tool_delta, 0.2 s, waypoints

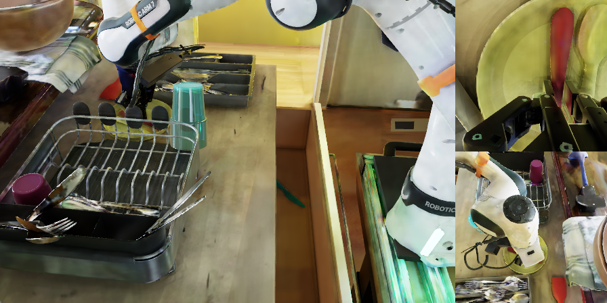R -233 621 900, 1 100 -1, -51 0 -86, 15. Camera 636, 0 63 77, 100 0 0

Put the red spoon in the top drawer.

R499500487500499500485
